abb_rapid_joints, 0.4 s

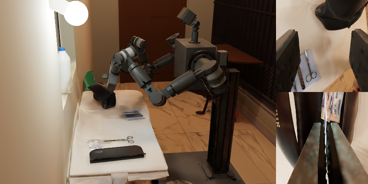R joints 150 -80 56 104 38 -116 -60, 469 -299 179, 47 18 -87, -81 -30 -50, 1. L joints -147 -92 124 -84 -59 87 -49, 509 66 265, 16 -73 -67, -18 -69 70, 34. Camera 526 1775 833, -10 -93 -34, -99 10 0
T_ROB_R: MoveAbsJ [150.0,-79.9,56.2,104.3,38.0,-116.1,-60.0], vmax, fine, tool0;
T_ROB_R: g_MoveTo 0.7;
T_ROB_L: MoveAbsJ [-147.4,-92.2,124.1,-84.3,-58.7,87.0,-48.9], vmax, fine, tool0;
T_ROB_L: g_MoveTo 33.9;

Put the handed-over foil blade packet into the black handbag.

T_ROB_R: MoveAbsJ [144.7,-80.5,51.7,92.3,32.8,-100.2,-64.6], vmax, fine, tool0;
T_ROB_R: g_MoveTo 0.0;
T_ROB_L: MoveAbsJ [-147.1,-92.3,124.2,-84.3,-58.8,86.9,-48.6], vmax, fine, tool0;
T_ROB_L: g_MoveTo 33.1;
